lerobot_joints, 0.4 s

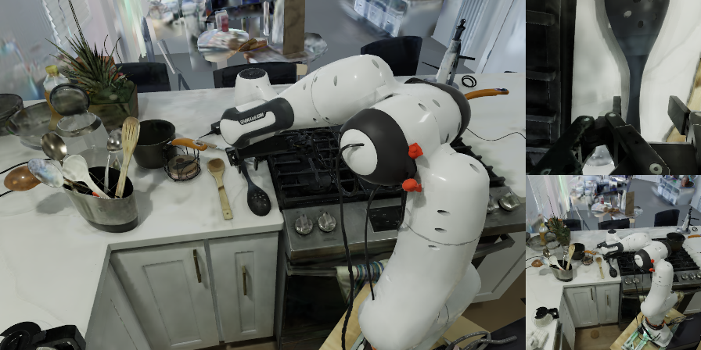R joints -18 8 2 -116 0 133 16, 596 -165 71, 13 -6 -99, 52 85 2, 48. Camera 6 438 756, 50 -58 -65, -75 -66 0
{"j1.pos": -17.6, "j2.pos": 8.4, "j3.pos": 2.3, "j4.pos": -115.9, "j5.pos": -0.4, "j6.pos": 133.5, "j7.pos": 15.9, "grip.pos": 57}

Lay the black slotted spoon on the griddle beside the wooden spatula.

{"j1.pos": -16.9, "j2.pos": 10.7, "j3.pos": 2.0, "j4.pos": -113.1, "j5.pos": -2.9, "j6.pos": 131.9, "j7.pos": 19.0, "grip.pos": 56}
